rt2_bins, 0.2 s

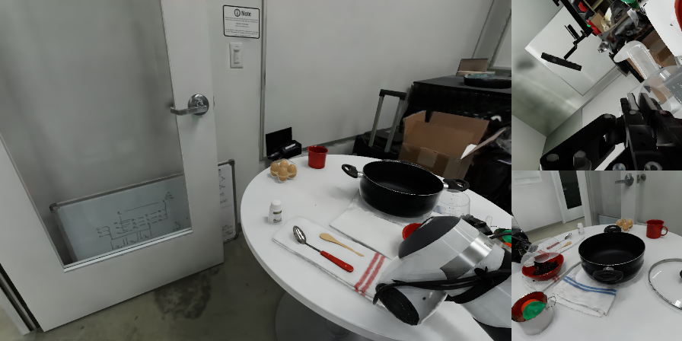R 412 53 145, 2 -100 0, 69 2 -73, 5. Camera 329 714 500, 72 -53 -46, -59 -81 1

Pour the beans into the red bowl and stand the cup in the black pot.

0 129 127 134 134 129 127 255
